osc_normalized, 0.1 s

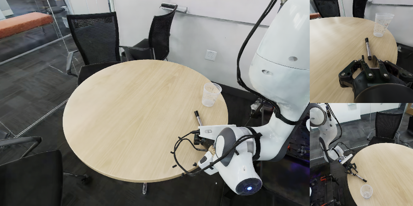R 415 102 16, 43 -75 -51, -87 -50 0, 39. Camera 433 590 636, 31 -64 -70, -90 -44 1

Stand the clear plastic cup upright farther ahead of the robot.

[-0.018, -0.039, 0.089, -0.011, -0.002, -0.013, -0.80]
